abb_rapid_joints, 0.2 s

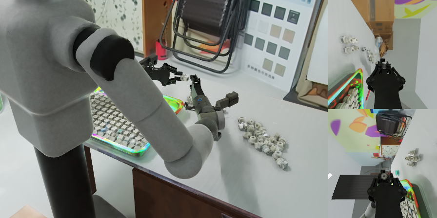R joints 23 26 -43 -65 114 26 22, 543 -47 145, 65 76 -2, 1 -3 -100, 34. L joints -36 30 64 -60 -128 26 -30, 543 14 149, 52 -85 -2, -1 -3 100, 15. Camera -366 -699 777, 62 55 -56, 66 -75 0
T_ROB_R: MoveAbsJ [22.7,26.2,-42.9,-65.4,114.5,25.9,21.7], vmax, fine, tool0;
T_ROB_R: g_MoveTo 34.3;
T_ROB_L: MoveAbsJ [-36.2,30.5,64.2,-59.7,-127.7,25.6,-29.6], vmax, fine, tool0;
T_ROB_L: g_MoveTo 15.5;

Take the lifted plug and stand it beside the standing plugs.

T_ROB_R: MoveAbsJ [22.4,25.3,-42.7,-64.2,114.9,26.0,23.1], vmax, fine, tool0;
T_ROB_R: g_MoveTo 34.4;
T_ROB_L: MoveAbsJ [-36.1,29.0,64.4,-57.3,-127.4,26.2,-31.8], vmax, fine, tool0;
T_ROB_L: g_MoveTo 7.3;
